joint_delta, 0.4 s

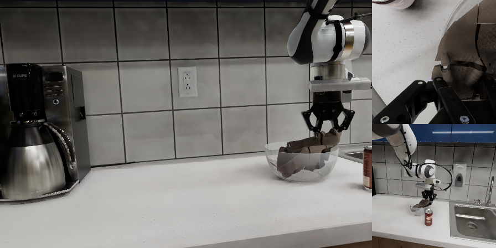R joints -15 33 -1 -95 1 128 7, 658 -190 101, 0 0 -100, 43 90 0, 37. Camera 5 340 244, 98 -17 -10, -18 -98 -5

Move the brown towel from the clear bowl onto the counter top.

R501502498502499500506463
